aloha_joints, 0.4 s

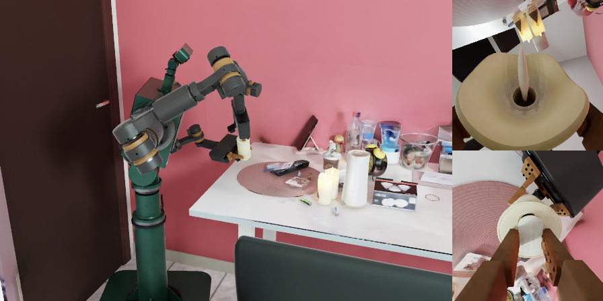R joints 47 92 145 87 -45 32 -127, 394 54 192, 9 48 -87, -20 86 46, 16. L joints -57 -129 141 -150 -18 58 -85, 403 97 107, 73 -68 9, 59 68 44, 52. Base. Camera 377 -1813 812, -3 94 -34, 100 3 0
[-1.001, -2.243, 2.455, -2.611, -0.322, 1.010, -1.478, 0.72, 0.816, 1.609, 2.533, 1.519, -0.777, 0.560, -2.212, 0.23, 0.000, 0.000, 0.000]

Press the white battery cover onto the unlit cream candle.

[-1.003, -2.243, 2.456, -2.603, -0.323, 1.011, -1.474, 0.15, 0.815, 1.608, 2.532, 1.520, -0.779, 0.557, -2.212, 0.44, 0.000, 0.000, -0.001]
